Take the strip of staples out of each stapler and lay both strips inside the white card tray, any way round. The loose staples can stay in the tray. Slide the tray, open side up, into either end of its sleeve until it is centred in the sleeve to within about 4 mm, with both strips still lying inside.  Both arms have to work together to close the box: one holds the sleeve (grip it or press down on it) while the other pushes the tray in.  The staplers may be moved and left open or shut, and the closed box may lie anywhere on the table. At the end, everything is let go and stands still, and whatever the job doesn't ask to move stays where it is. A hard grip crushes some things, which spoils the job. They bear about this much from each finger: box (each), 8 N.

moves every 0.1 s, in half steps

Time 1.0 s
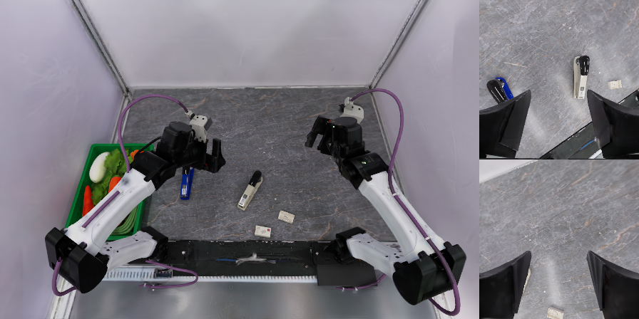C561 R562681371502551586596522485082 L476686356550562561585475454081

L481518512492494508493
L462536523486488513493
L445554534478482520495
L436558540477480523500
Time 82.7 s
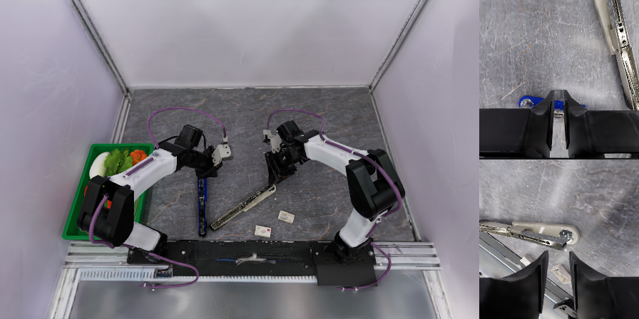C561 R525725351454589501579541546031 L477718356562577517527499404010

R528430545536472509506 L568484480501456502500
R515432552535480511500 L558482484503466501500
R517436551536480509508 L555482492504462498500
R522440552535478507507 L556486494504456498500
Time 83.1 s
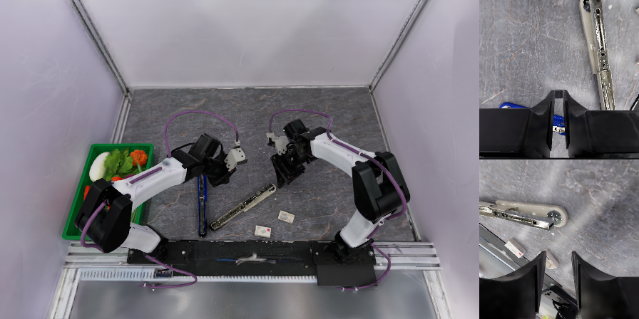C561 R534724349459591497575535556038 L487717350558578522539497408010

R534442551536476504505 L569486484504454498500
R521444554536482509500 L558486489506464498500
R523446553537482506500 L556488494506460498500
R526450552536480504500 L560488498506456498500
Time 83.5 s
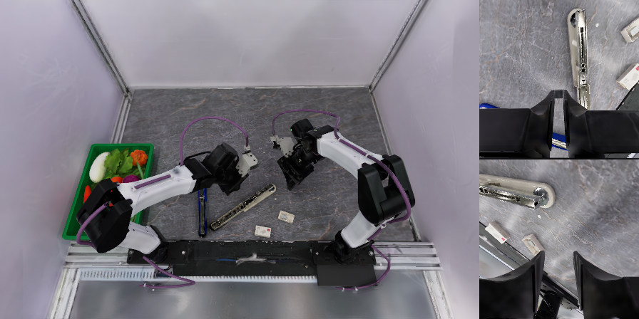C561 R542722347466594495570529565040 L496717343554580528551496414010

R538456549537476500500 L575488492506452498500
R526458552535482505500 L570480496507464495500
R529464548534482503508 L573472504510460492500
R532470545533480501508 L574472506510456492500
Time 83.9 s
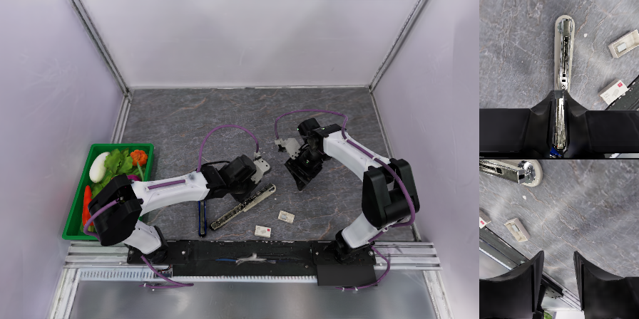C561 R551721346473596495564522574045 L505719338548581533563495422010

R545476540533478497506 L589474495510454492500
R529474544533484501500 L574478495508464494500
R532478545533484501507 L565482494507462495500
R535480546534482499507 L561488496506458498500
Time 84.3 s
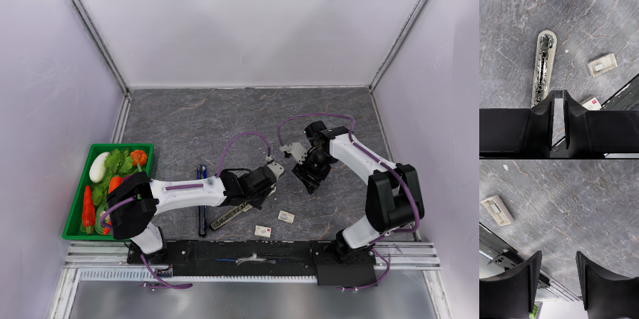C561 R559721344480598495556516581051 L516718333544581539573494432010

R547486545535480496506 L574492486506454498500
R532484550535484500500 L562492487506464498500
R533484551534482499508 L557496485506462498500
R535486552536482498508 L553498491506458500500
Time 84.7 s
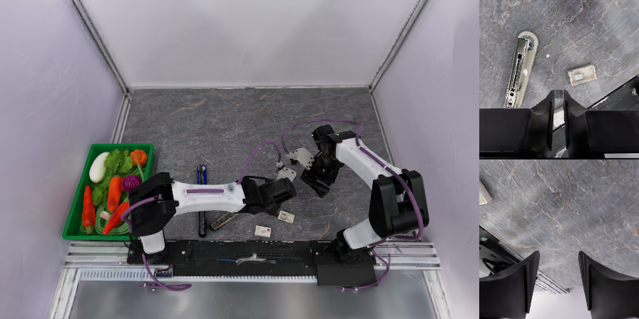C561 R567722343487599495549511586056 L525720328539582543580492441010

R541490550535480496506 L563498491506458500500
R533490551534484499500 L557500487506466500500
R527490558537486500500 L541504489507470501500
R521494561537488500500 L527504497509472501500
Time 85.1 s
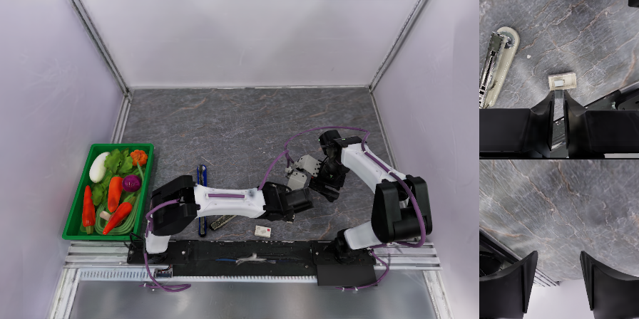C561 R576724339495600494539507592061 L535722324532583547589491455010

R519498561537490500500 L525502503509474501500
R513494566538492502500 L523502503511478500500
R506490571537494506500 L519496505511482500500
R496492573534498508500 L513498510512486502500
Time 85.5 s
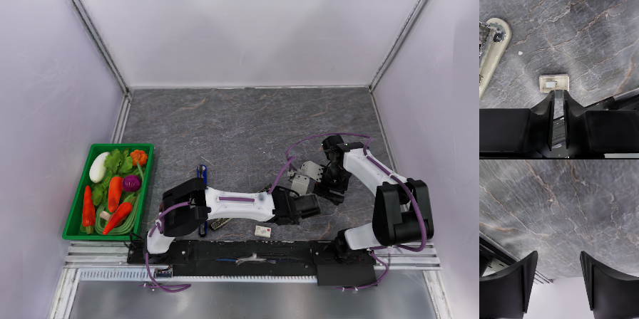C561 R580727338499600495533505594061 L538725322527583548592491463010

R490494574530502509500 L507498512512490503500
R485498573526504511500 L506502515510494504500
R484504570520506511500 L504504516511496506500
R483506568520506511500 L506504515511496506500
